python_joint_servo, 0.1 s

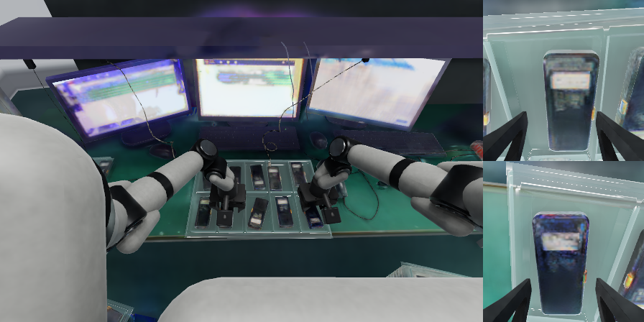R joints -36 21 -45 -59 -105 -64 -26, 493 -171 40, 0 0 -100, -15 99 0, 56. L joints -28 17 -37 -68 -90 -62 -54, 487 99 39, 0 0 -100, 5 100 0, 60. Torso joints 709. Base. Camera 63 61 695, 70 0 -72, 0 -100 0
right.servo_j([-0.627, 0.375, -0.786, -1.029, -1.826, -1.116, -0.460])
right.gripper.move(0.056)
left.servo_j([-0.481, 0.300, -0.648, -1.189, -1.564, -1.088, -0.937])
left.gripper.move(0.060)
torso.move(0.709)
base.move(0.000, 0.000, 0.000)

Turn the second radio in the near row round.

right.servo_j([-0.616, 0.368, -0.779, -1.014, -1.851, -1.108, -0.445])
right.gripper.move(0.062)
left.servo_j([-0.481, 0.280, -0.648, -1.157, -1.618, -1.093, -0.893])
left.gripper.move(0.073)
